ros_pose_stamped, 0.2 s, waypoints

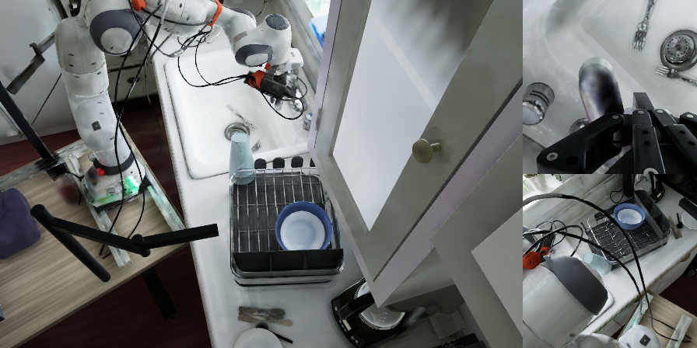R 558 -123 134, 3 7 -100, -46 89 5, 1. Camera -38 -923 1201, 30 44 -84, 82 -57 0
pose: {position: {x: 0.5578, y: -0.1234, z: 0.1340}, orientation: {x: -0.234, y: 0.972, z: 0.029, w: 0.021}}
gripper: {position: 0.0007}

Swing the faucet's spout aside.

pose: {position: {x: 0.5654, y: -0.1254, z: 0.1366}, orientation: {x: -0.240, y: 0.970, z: 0.039, w: 0.024}}
gripper: {position: 0.0004}
